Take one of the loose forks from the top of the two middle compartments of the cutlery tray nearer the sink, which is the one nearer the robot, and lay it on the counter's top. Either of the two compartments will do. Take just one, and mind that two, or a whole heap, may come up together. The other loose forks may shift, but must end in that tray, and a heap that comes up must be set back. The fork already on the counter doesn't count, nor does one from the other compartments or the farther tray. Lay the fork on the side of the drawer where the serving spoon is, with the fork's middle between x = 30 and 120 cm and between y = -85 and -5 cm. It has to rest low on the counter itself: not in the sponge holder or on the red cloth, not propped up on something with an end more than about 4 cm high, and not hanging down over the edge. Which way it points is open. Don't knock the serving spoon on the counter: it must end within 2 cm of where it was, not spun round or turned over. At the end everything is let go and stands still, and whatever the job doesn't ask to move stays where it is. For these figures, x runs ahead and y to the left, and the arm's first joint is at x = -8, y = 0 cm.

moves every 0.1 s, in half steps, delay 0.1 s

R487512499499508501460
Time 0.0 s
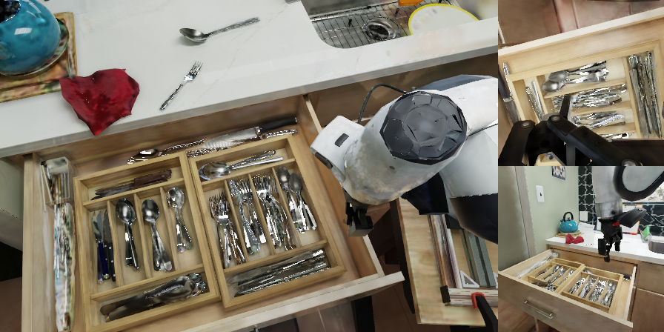C563 R542655311507598520504520402088e649553327

R473524500499516501460
R446550500496538504460
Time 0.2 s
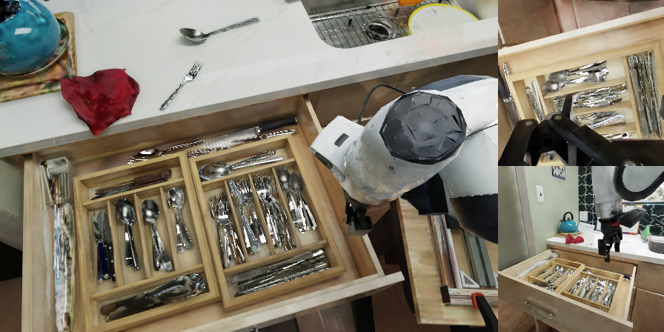C563 R542656310507598520501520402075e648553327

R422570502495554509460
R394590503493574510460
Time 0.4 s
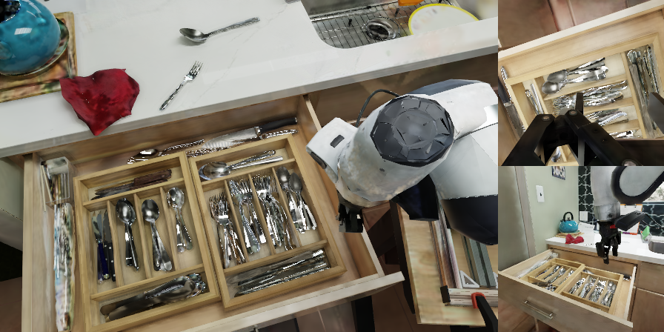C563 R540659310507598519493519402061e645553327

R377602501491586510460
R367608500491598510467
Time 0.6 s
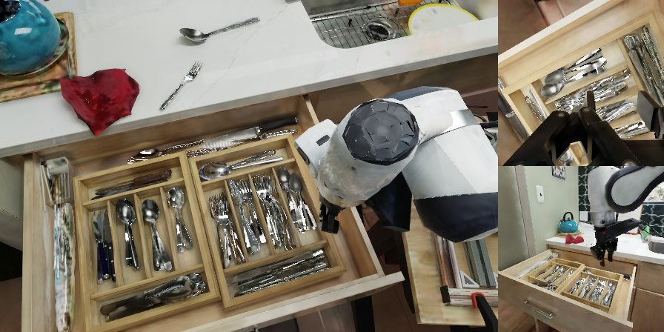C563 R533665311506599515475516405042e637552327

R361612501489604512476
R365618499489604512486
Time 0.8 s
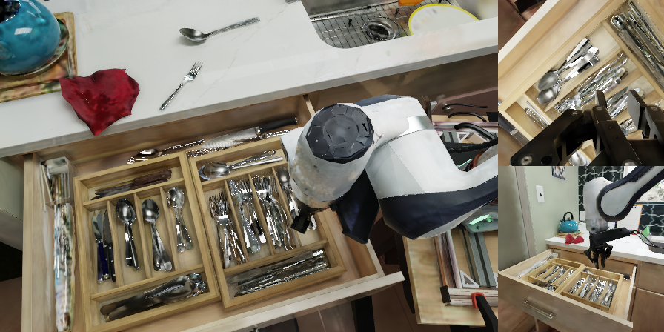C563 R525673311506599511451512414023e626553328

R371622499491602513495
R392622499492592512500
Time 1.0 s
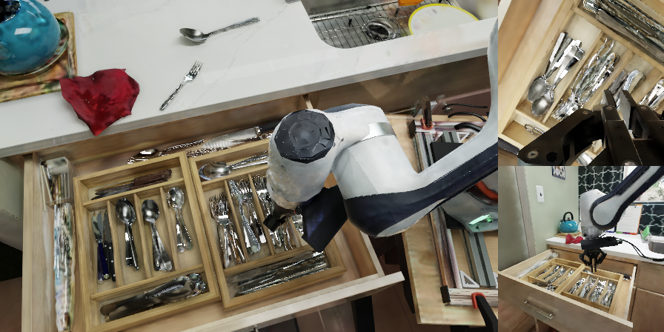C563 R514684311504600505425506434013e612557330

R408622500493584510500
R434606502493564507500
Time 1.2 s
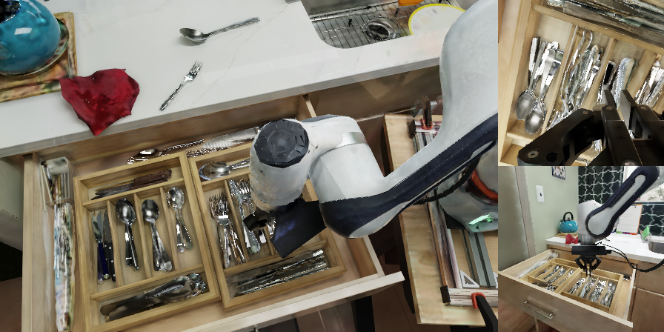C563 R508693311502600502412503452013e603560332

R450592501497550506500
R466566502499530504500
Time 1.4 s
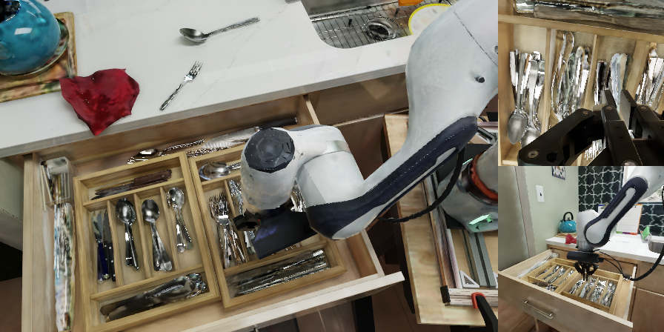C563 R505701311501600499406501465013e596564333

R476546500500516503500
R482522499503508503500
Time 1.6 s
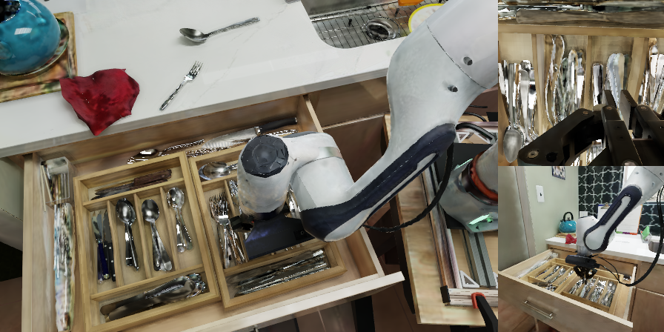C563 R504706311501600499405501470013e593566333

R483508501
R485500502
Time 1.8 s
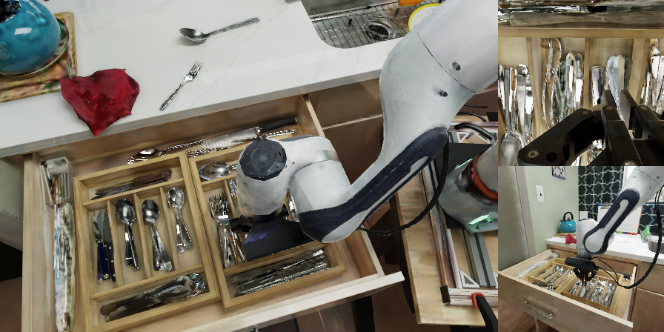C563 R504707311501600499404501471013e592567333

R485496502
R486498503
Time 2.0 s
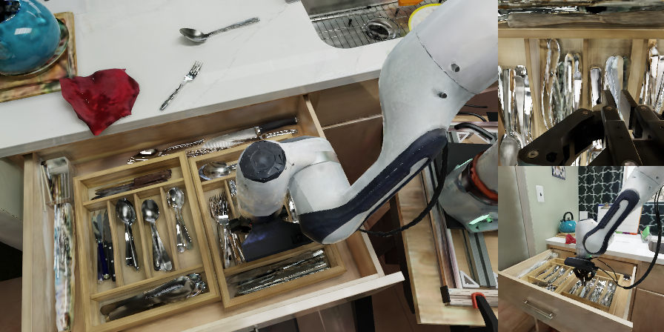C563 R503707310501600499404501471013e591567333

R487498505
R490500505
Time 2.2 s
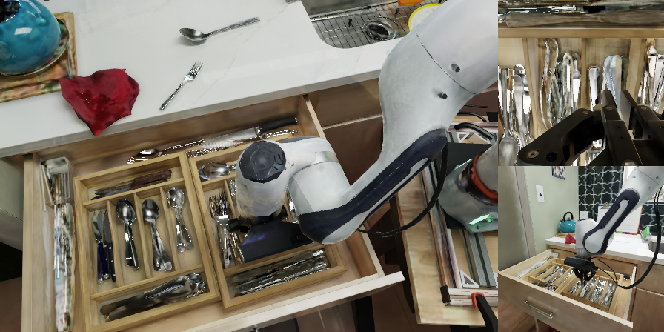C563 R503707311500600500404500472013e591567333

R494502503
hold
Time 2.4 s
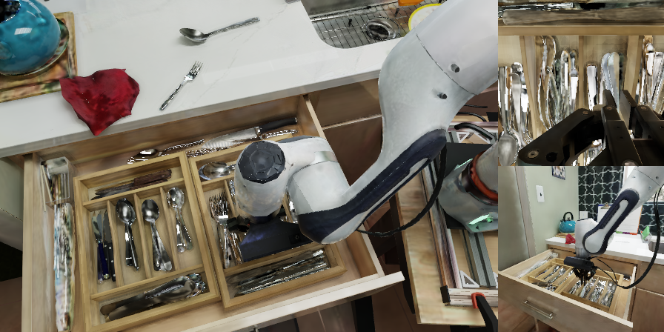C563 R502707311500600500404500472013e591567333

hold
hold
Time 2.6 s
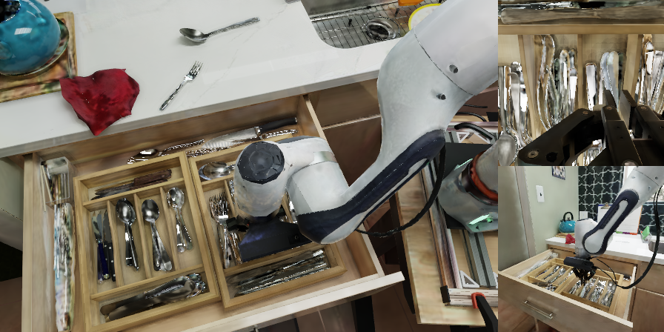C563 R502707311500600500404500472013e591567333

hold
hold
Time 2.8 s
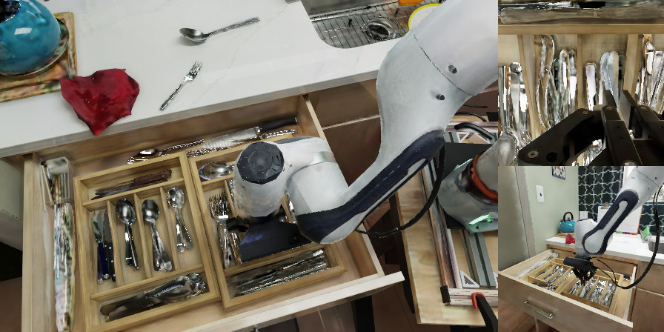C563 R502707311500600500404500472013e591567333

hold
R502510504
R500522508
R499542513
R499560516
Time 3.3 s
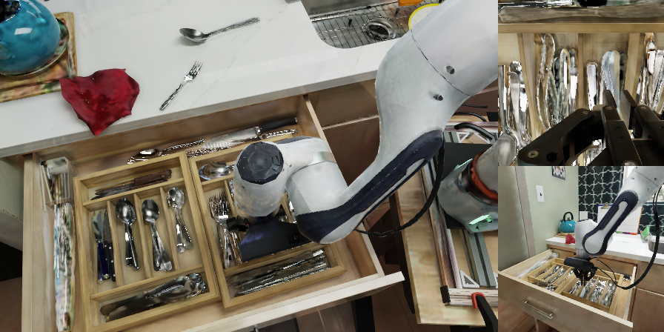C563 R502709312500600501404500472013e590568333

R499568513
R498568509
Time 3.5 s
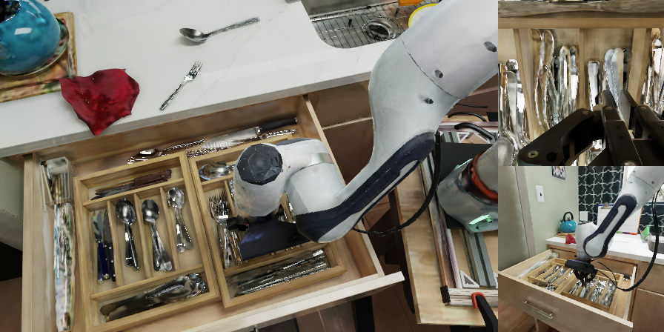C563 R502714313500600501404500472013e587570333

R497554503
R496542499
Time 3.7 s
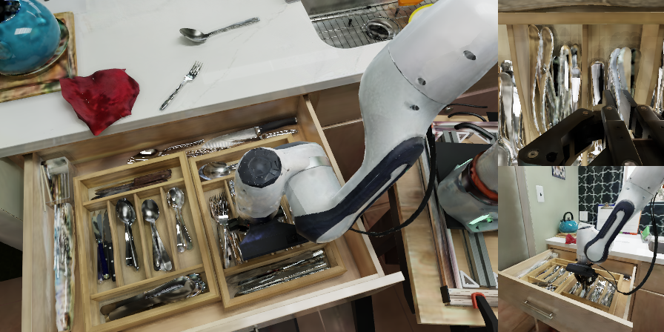C563 R502718314500600501404501472013e585572333

R493524496
R493514496
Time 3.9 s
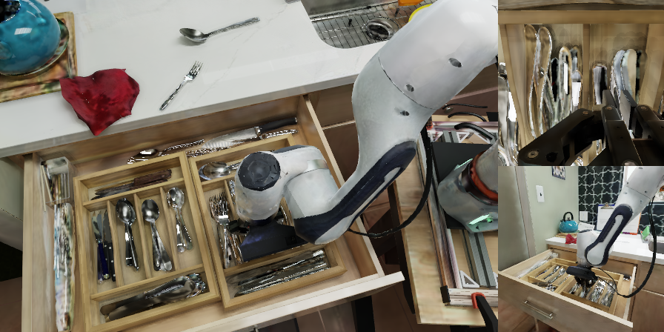C563 R502722314501600501404501472013e583574333

R489504498
R487504496
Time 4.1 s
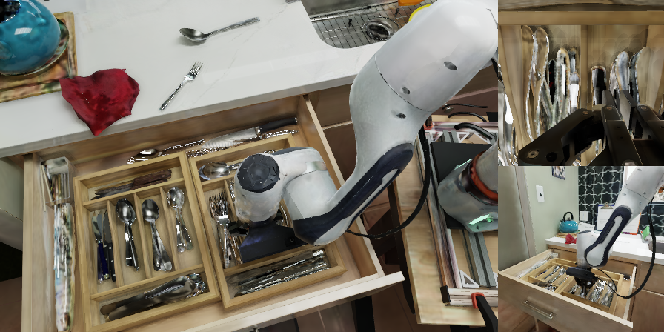C563 R502722314500600501404501472013e582574333

R484504496
R483502495
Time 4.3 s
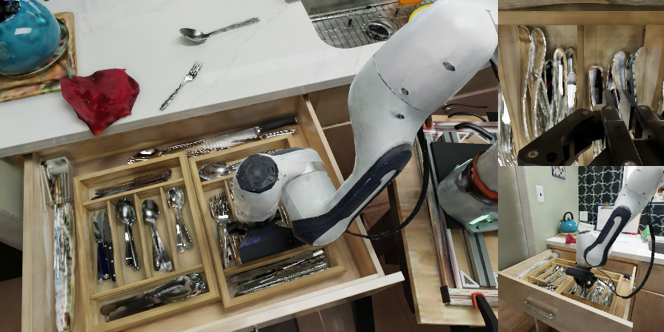C563 R501722313500600500404500472013e582575333

R487502496
R490500499
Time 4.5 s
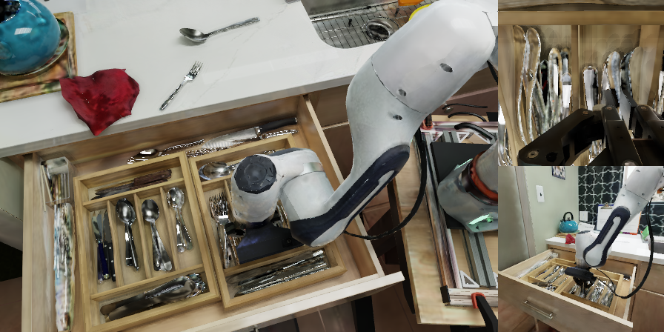C563 R500722313500600500404500472013e581575333

R493490502
R492480503
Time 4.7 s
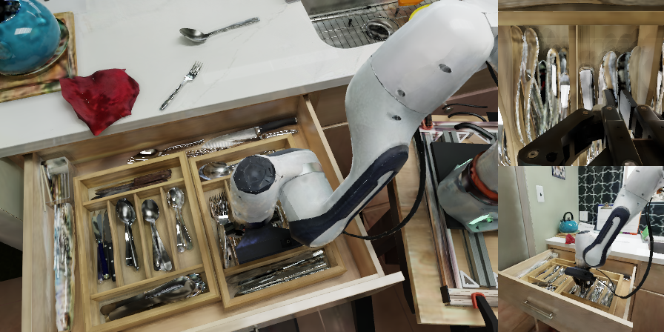C563 R500722313500600500404500472013e581575333

R491470513497498506500
R490460523495496512500
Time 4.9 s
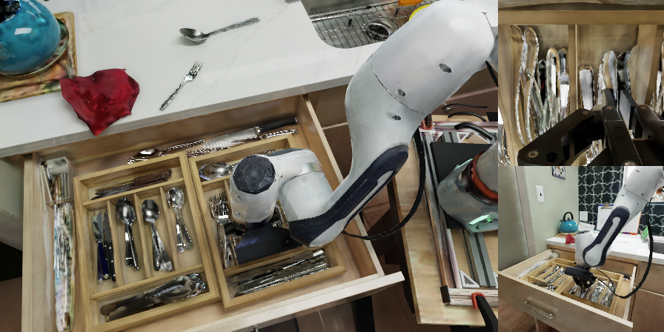C563 R499722313500600500404500472013e581575333

R489460536492492517500
R494462546491490522500
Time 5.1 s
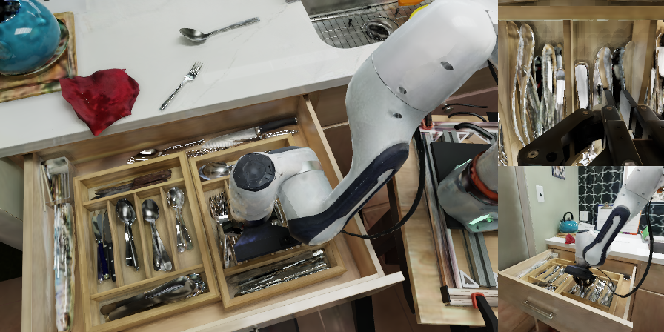C563 R498720314498600500404498471013e582574334

R499470543492492520500
R507478534491492516500
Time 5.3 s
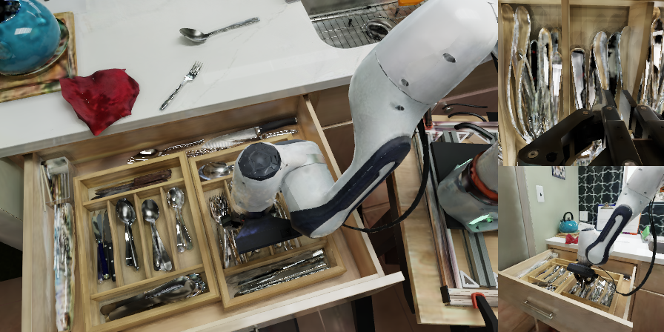C563 R496718319491600498405491470013e583573336

R515484516493494510500
R517486505495496506500
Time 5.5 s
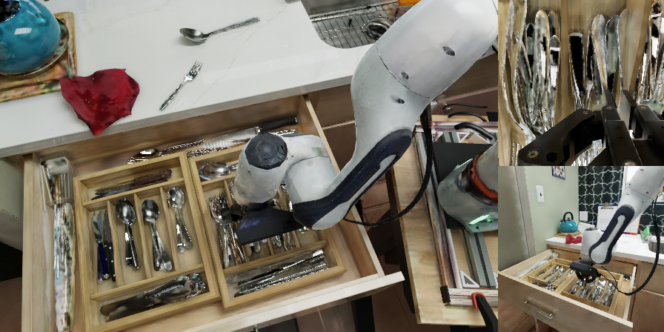C563 R495718321488599498406488469013e584573337

R518484498
R517482496
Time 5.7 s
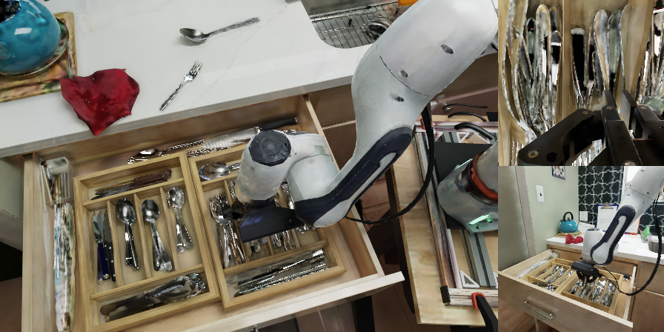C563 R495719321487599497406487468013e584573337

R517482496
R517482499
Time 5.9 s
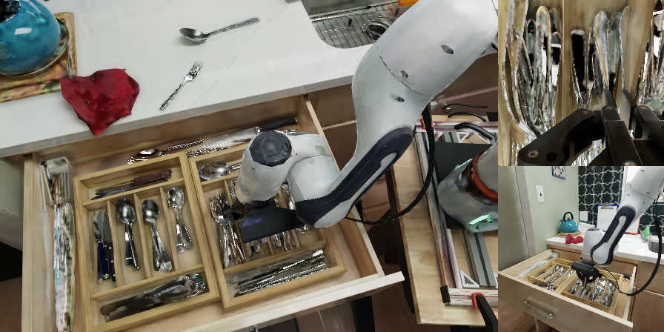C563 R495718321487599497406486468013e584572337

R517486499
R513490501
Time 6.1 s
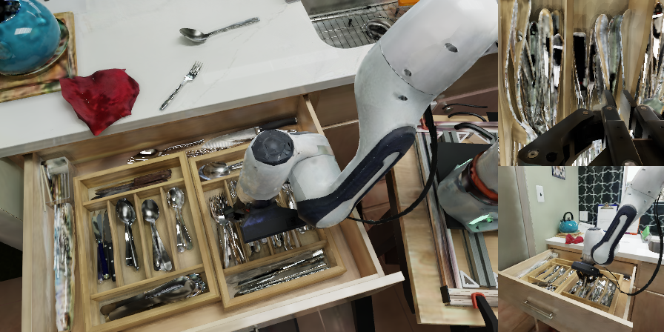C563 R496717321486599496406486468013e585572337

R507494501
hold
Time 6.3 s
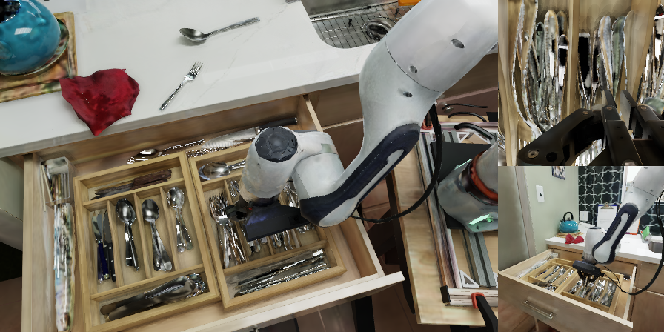C563 R497716321486599496407486468013e586571338

hold
R496504499
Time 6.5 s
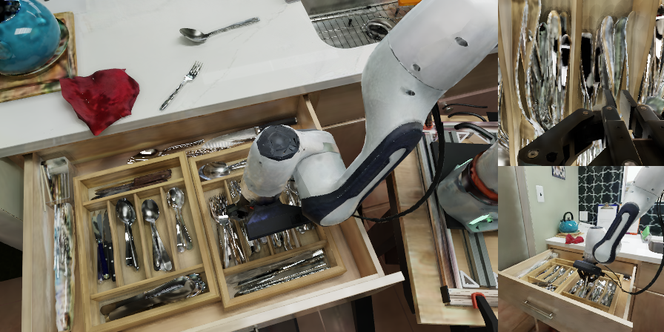C563 R498716321486599495407486468013e587570338

R496504499
R496504499
R496504499
R496504499
R496504499
R496504499
R496504499
R496512499
R496520499
R496526499
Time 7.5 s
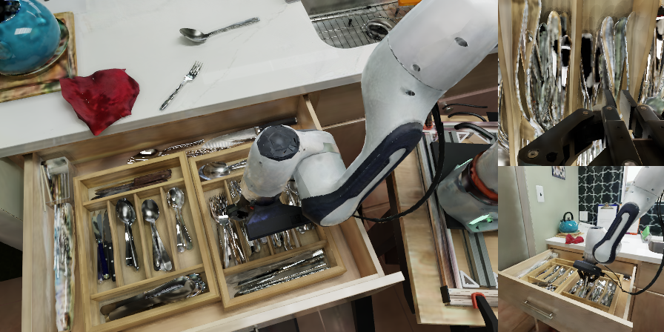C563 R498716321486599495407485468013e586571338

R494528500
R493524502
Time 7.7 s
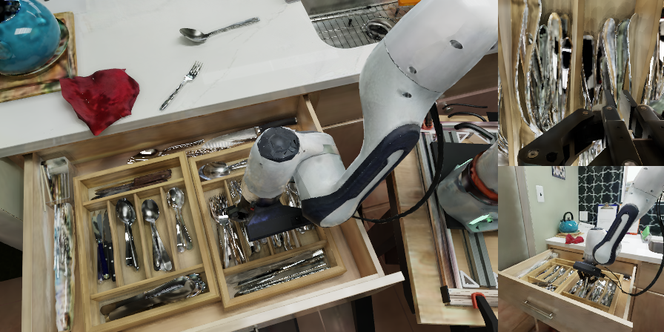C563 R498718320486599495406485468013e585572338

R493522505
R492518506
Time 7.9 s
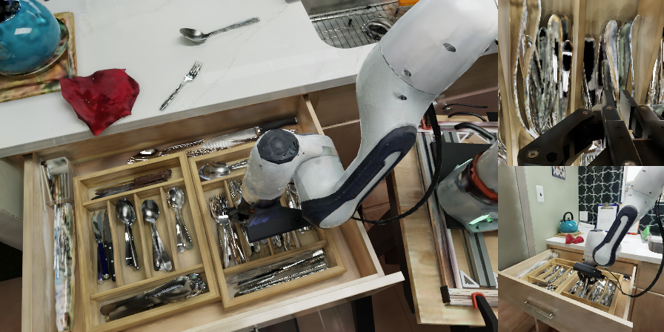C563 R498720320487599494406485468013e584572338

R492514506
R493510505
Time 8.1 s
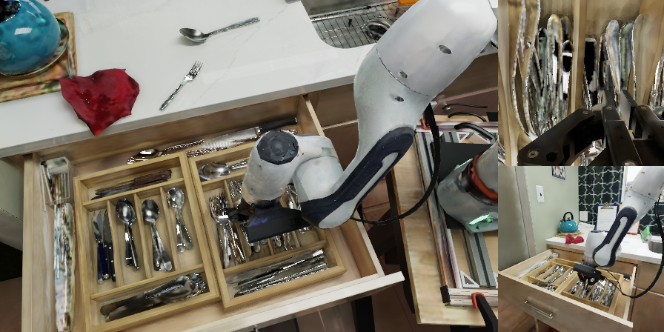C563 R498721320487599494406485468013e584573338

R493506505
R493504505
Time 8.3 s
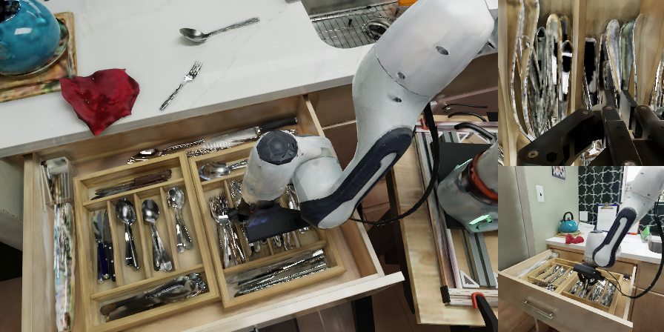C563 R498721320487599494406485468013e583573338

R495504506
R495504506
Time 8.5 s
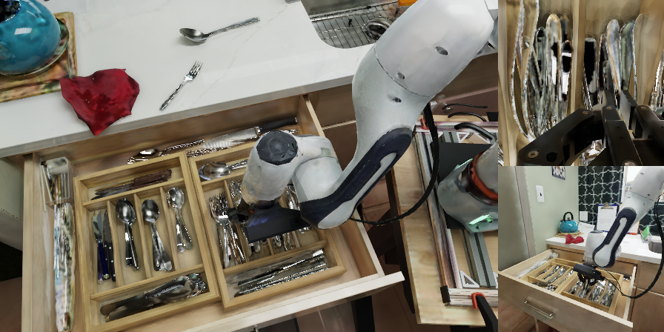C563 R498721320487599494406485468013e583573338

R496504504
R496502502
